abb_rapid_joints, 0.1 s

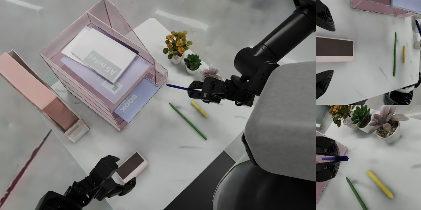R joints 90 -124 -55 -132 84 -23 62, 383 -174 104, 59 5 -81, -51 79 -33, 9. L joints 93 103 55 -112 36 3 -35, 317 203 86, 1 -64 -76, -100 -1 0, 81. Camera 153 204 970, 29 -26 -92, -67 -74 0
T_ROB_R: MoveAbsJ [90.3,-124.2,-54.6,-131.9,83.8,-22.7,61.9], vmax, fine, tool0;
T_ROB_R: g_MoveTo 9.1;
T_ROB_L: MoveAbsJ [92.9,102.5,55.2,-112.0,36.0,2.6,-35.0], vmax, fine, tool0;
T_ROB_L: g_MoveTo 81.2;

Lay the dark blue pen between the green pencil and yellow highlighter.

T_ROB_R: MoveAbsJ [103.4,-123.6,-54.3,-134.7,87.9,-3.9,70.3], vmax, fine, tool0;
T_ROB_R: g_MoveTo 1.6;
T_ROB_L: g_MoveTo 84.0;
